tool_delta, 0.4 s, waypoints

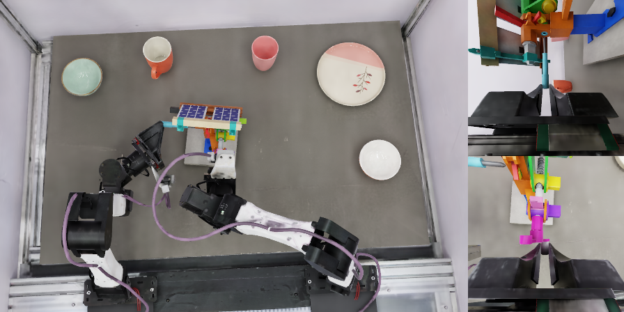R -33 1327 287, 5 64 77, 100 -2 -4, 15. L -203 1299 427, 77 0 64, -1 100 1, 15. Camera 1441, 0 97 26, 100 0 0

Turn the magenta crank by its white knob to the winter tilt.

R501499499499499502498 L500500500500500500485
